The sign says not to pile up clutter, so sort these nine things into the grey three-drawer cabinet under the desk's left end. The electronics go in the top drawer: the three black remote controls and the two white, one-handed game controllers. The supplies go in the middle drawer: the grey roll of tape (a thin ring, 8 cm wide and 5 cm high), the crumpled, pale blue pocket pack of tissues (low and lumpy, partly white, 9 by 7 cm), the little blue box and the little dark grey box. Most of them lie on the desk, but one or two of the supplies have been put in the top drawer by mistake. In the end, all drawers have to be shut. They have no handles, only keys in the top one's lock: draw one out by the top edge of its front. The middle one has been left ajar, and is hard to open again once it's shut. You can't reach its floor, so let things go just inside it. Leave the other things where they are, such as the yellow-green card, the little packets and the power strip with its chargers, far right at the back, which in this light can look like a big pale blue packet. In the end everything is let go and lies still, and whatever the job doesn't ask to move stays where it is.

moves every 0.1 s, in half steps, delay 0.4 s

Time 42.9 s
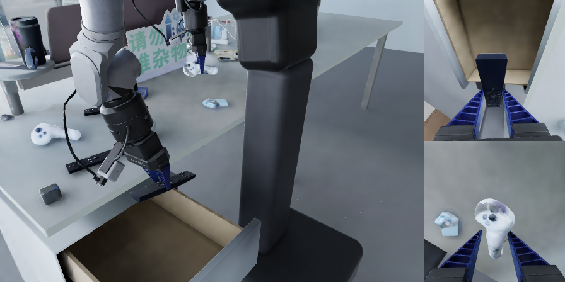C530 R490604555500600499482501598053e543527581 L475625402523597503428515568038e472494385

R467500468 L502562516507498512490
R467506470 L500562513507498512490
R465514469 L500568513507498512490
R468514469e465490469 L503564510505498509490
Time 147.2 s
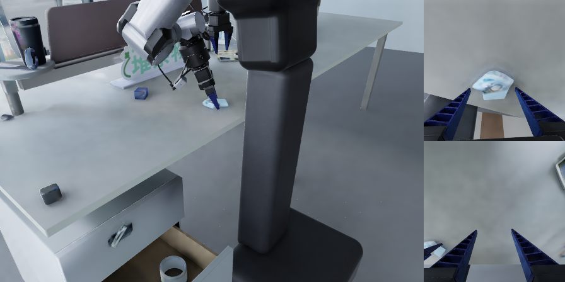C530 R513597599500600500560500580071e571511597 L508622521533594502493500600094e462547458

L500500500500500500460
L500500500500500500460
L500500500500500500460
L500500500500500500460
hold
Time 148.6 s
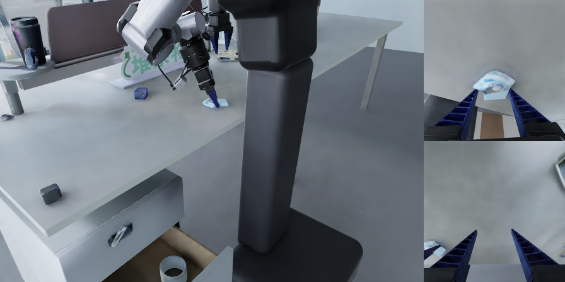C530 R513597599500600500560500580071e571511597 L509619520534594501493501600063e460546457

L446484451501482507490
L454496457501486507490
L454498457501486507490
L450498456501484507490
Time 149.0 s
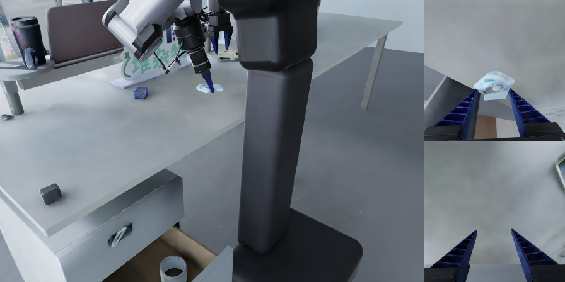C530 R513597599500600500560500580071e571511597 L500604514527596506481499598063e455542449

L451498457498484507490
L454498457498484507490
L449498454499484508490
L453500456499484508490
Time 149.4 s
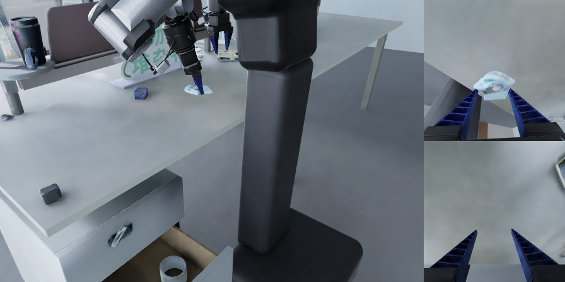C530 R513597599500600500560500580071e571511597 L490604505522597508471498596063e452537437

L455498456498484507490
L452498451498484507490
L454500455498484507490
L460500450498484507490e514474446
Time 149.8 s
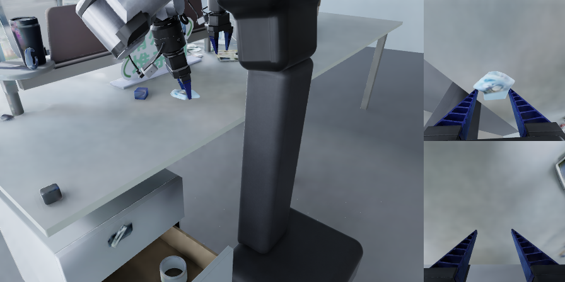C530 R513597599500600500560500580071e571511597 L482604497516598509462498592063e451533427

L458500444498484507490e518470442
L464502447498486507490
L468502446498484507490
L470502439496482508490
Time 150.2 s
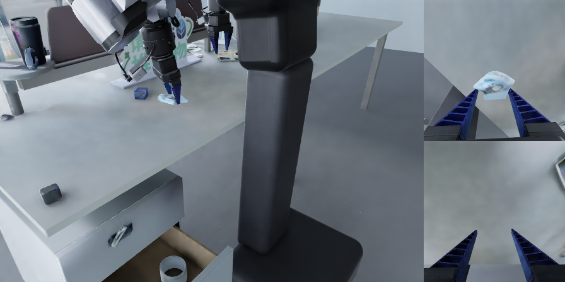C530 R513597599500600500560500580071e571511597 L472604487510599509452497588063e451526416

L473502440495486507490
L480502439497486505490
L481504434496484508490
L486504437495486507490
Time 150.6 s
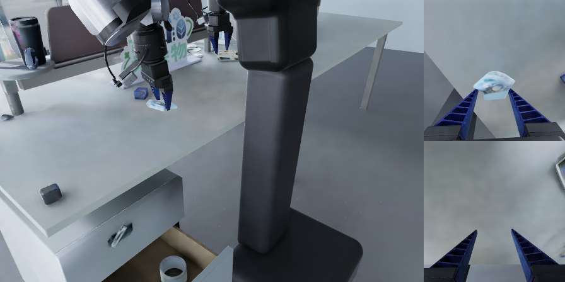C530 R513597599500600500560500580071e571511597 L464605475503600508441495581063e455518405

L493504437495484504490
L494506431495482507490
L496506434495486507490e520456477
L505506435495486504490
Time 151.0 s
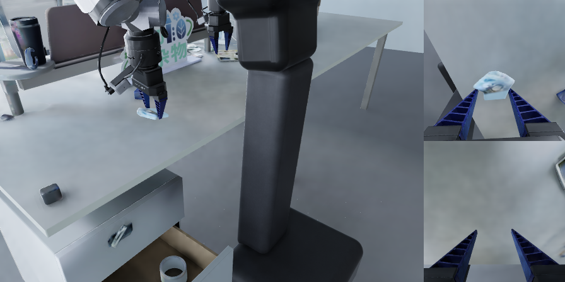C530 R513597599500600500560500580071e571511597 L461605464499600506434495575063e457509398

L507506431494484505490
L509506434494486505490
L515506438494486505490
L518508432494484505490
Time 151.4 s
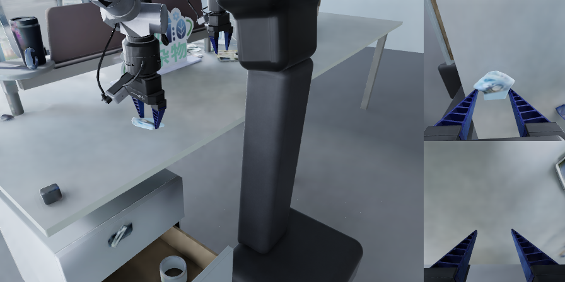C530 R513597599500600500560500580071e571511597 L459607451494600503426493567063e461499393

L520508438495486504490
L521508436494486502490
L521508433492484503490
L519506437492484503490e529490482
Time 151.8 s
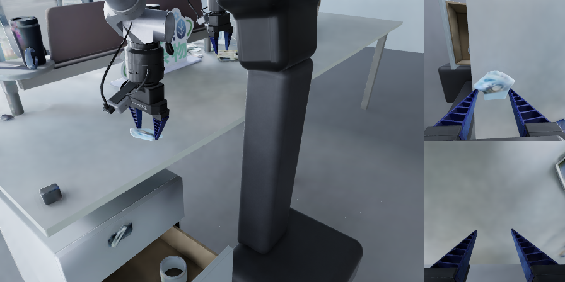C530 R513597599500600500560500580071e571511597 L461608438489599498419492558063e463491390

L520508438494484505490e538496478
L519512434494482505490
L521512440494484502490
L520520444495486504490
